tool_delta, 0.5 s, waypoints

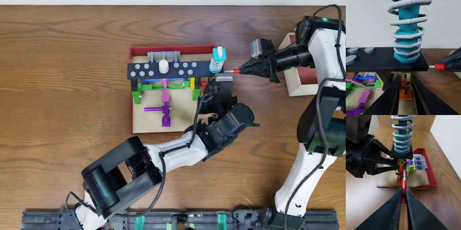R 202 728 383, -85 53 0, -4 -7 100, 9. L 117 741 354, -4 25 97, 100 0 4, 22. Camera 900, 0 95 32, 100 0 0

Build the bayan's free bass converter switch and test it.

R511494498500499501491 L501500499500500500478
